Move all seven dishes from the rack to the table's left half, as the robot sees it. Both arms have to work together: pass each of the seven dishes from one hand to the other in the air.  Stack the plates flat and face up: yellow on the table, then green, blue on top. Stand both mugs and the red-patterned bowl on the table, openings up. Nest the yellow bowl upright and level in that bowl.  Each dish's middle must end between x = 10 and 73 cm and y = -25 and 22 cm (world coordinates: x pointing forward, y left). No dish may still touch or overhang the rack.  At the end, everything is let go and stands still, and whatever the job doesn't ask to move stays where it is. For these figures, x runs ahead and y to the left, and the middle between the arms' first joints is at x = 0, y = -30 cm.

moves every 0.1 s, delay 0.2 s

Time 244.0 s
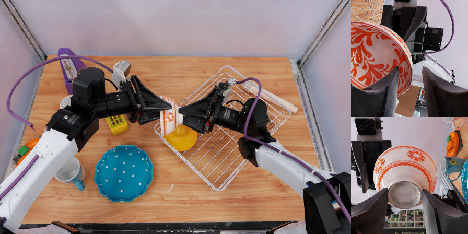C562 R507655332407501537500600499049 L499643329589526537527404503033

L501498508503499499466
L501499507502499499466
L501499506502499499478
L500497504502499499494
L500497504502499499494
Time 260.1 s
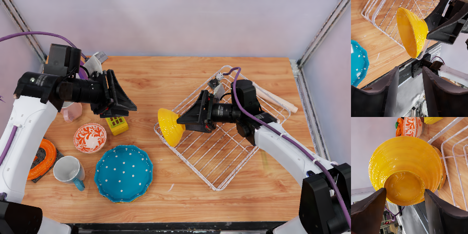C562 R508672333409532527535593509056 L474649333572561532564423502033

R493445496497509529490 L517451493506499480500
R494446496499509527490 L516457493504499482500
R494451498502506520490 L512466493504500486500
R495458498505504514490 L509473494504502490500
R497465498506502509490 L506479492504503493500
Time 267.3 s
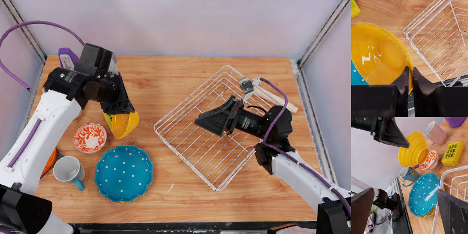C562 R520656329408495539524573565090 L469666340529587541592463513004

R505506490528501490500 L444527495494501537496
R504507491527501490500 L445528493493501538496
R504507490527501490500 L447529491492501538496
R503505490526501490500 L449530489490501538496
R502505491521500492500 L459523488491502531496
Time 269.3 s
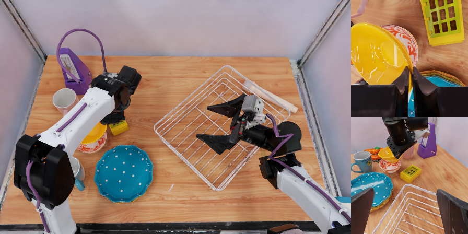C562 R522653325407488535535499594090 L445692343458585532590538520004

R500509495497499499500 L485496487493503511496
R500505497 L486497487493503510496
R500502498 L488497488493502508496
L491498489494502506496
R500502500 L493499492495502504496
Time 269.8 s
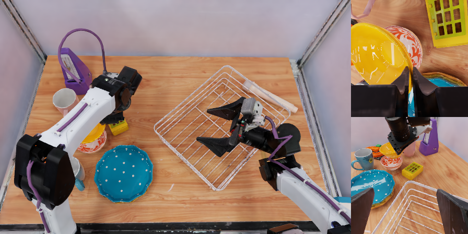C562 R522655323407489534534500594090 L443691342453583532588543520004

R500502500 L496499495497501502496
R500502501 L499500498
hold
hold
hold
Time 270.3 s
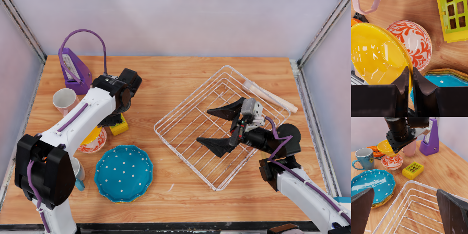C562 R522656323407489534534500594090 L441691340450582528587547516004

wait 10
L502508501498500499496
L504516500496501498496
L504525499495501498496
L504531499495500498496
L503532498497500498496
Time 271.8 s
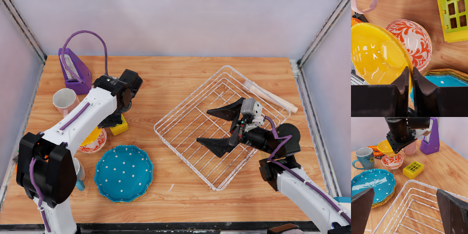C562 R522656323407490534534501594091 L442694340450582526587548515004

L503530499498500498496
L502526500
L503523501
L503517501
L502512500
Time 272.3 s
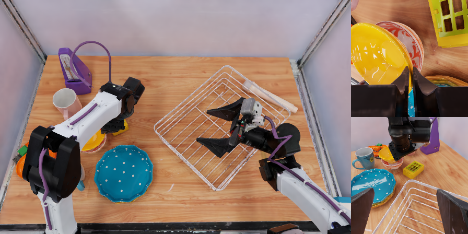C562 R522656323407490534534501594091 L442704340450583524586548513004

L502507500
L501504499
L501504498
L501504497
L500503497
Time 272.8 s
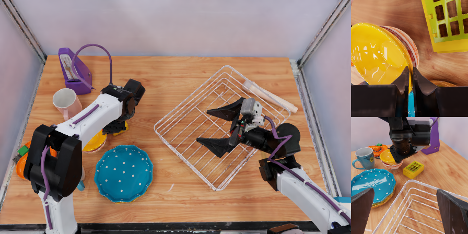C562 R522656323407490534534501594091 L442706340450583525587548514004

L500503498
L501502499499500498514
L503502500499500498512
L503503500500500498511
L504504500
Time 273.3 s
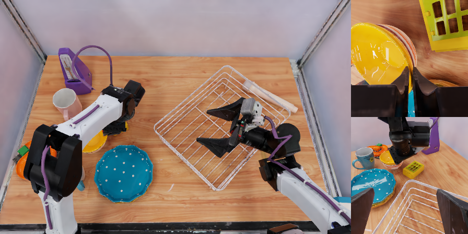C562 R522656323407490534534501594091 L443707339452584524588546513015

L507497501500500498500
L511489502
L513478504500500498534
L517467506500500498534
L513461503500499499525
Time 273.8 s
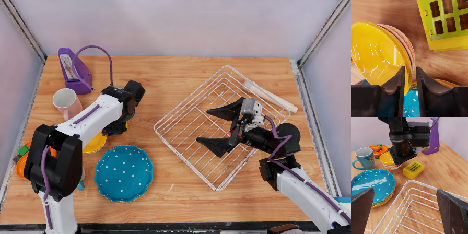C562 R522656323407490534534501594091 L444706340453585524588545513024

L507459498499499501500
L501460493498499502500
L498459492497499503500
L498461492498499503500
L498464493499499503500
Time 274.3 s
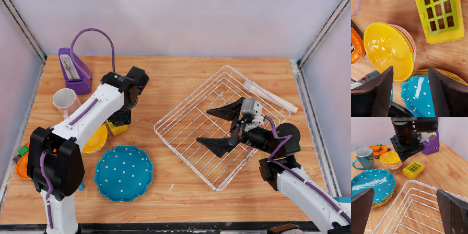C562 R522656323407490534534501594091 L448692343454585526589544513049

L498477493498499503500
L498486493498499503500
L498492495499498503500
L499495497
L500495499
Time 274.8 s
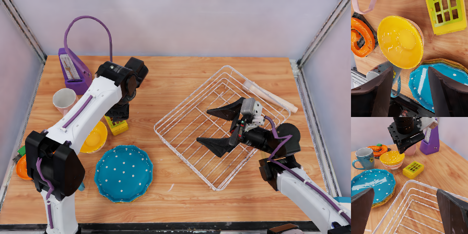C562 R522656323407490534534501594091 L447684342454585525589545512049

L500494500
L500494501
L499495501
L498498500
L499500500
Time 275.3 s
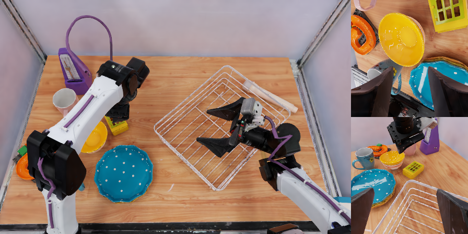C562 R522656323407490534534501594091 L448683341452584524588546513049

hold
hold
hold
hold
hold
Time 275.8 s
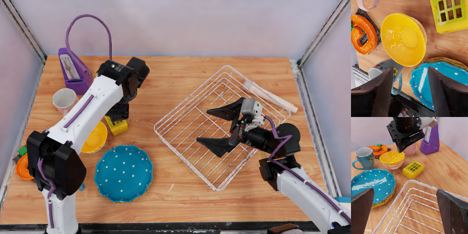C562 R522656323407490534534501594091 L447682341452584525587546514049

hold
hold
hold
hold
hold
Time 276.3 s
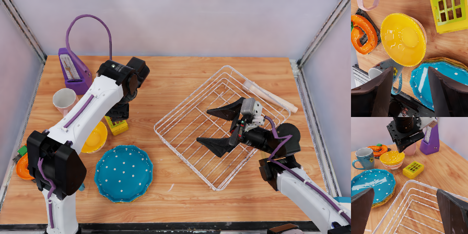C562 R522656323407490534534501594091 L447682341452584525587546514049

hold
hold
hold
hold
hold
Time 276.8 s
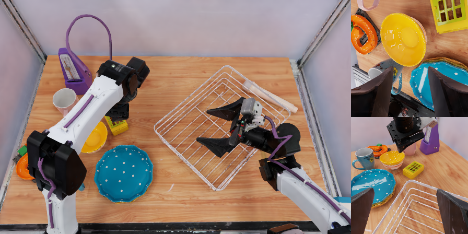C562 R522656323407490534534501594091 L447682341452584525587546514049

done
